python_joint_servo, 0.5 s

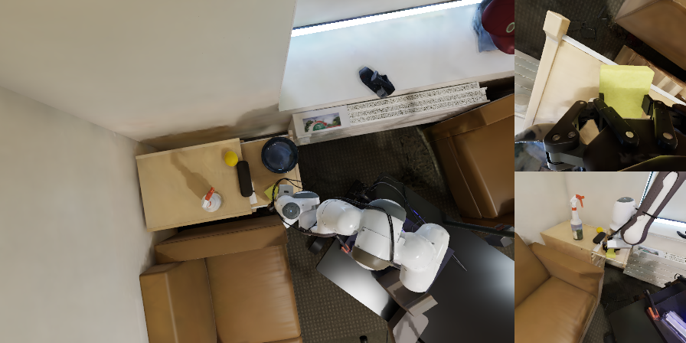R joints 11 38 0 -127 -33 173 58, 537 134 1, 16 -3 -99, 29 96 2, 60. Camera 624 148 1579, 5 -4 -100, -81 -58 -2
arm.servo_j([0.184, 0.672, 0.005, -2.214, -0.574, 3.018, 1.019])
arm.gripper.move(0.060)

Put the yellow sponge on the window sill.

arm.servo_j([0.166, 0.583, 0.028, -2.278, -0.551, 2.973, 0.994])
arm.gripper.move(0.020)
